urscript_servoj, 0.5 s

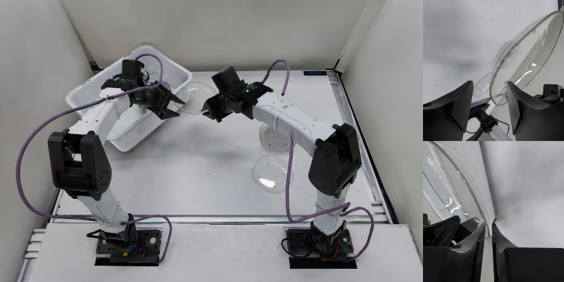R joints 40 111 99 -38 3 94, 387 54 199, 53 37 -76, -63 -44 -65, 4. L joints -6 102 85 -39 29 -59, 411 151 189, 43 -53 -73, 52 -51 68, 43. Camera -124 22 856, 51 2 -86, 0 -100 -2
servoj([0.6973, 1.9382, 1.7328, -0.6641, 0.0532, 1.6453]) # right
rq_move(243) # right
servoj([-0.1082, 1.7850, 1.4778, -0.6855, 0.5096, -1.0213]) # left
rq_move(121) # left

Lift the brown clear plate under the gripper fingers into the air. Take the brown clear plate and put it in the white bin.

servoj([0.6967, 1.9393, 1.7385, -0.6728, 0.0509, 1.6418]) # right
rq_move(255) # right
servoj([-0.1128, 1.7844, 1.4842, -0.6894, 0.4987, -1.0285]) # left
rq_move(255) # left
